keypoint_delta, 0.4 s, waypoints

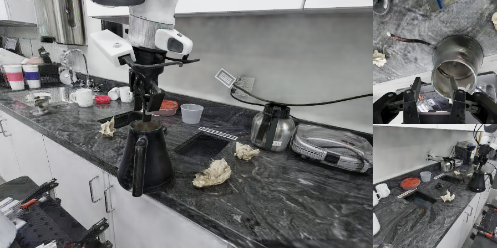R -103 154 455, -16 97 20, 59 25 -77, 50. Camera 335, 3 36 93, 100 -7 0

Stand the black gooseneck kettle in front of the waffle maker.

R491539509498500503504502496
